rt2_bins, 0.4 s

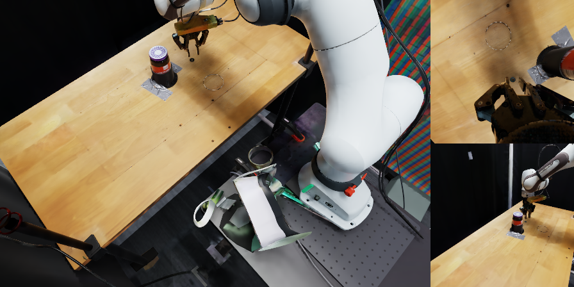R 660 -33 50, -12 4 -99, 41 91 -2, 33. Camera -18 439 851, 35 -30 -89, -65 -76 0

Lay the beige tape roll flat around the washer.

0 36 145 134 132 142 173 157
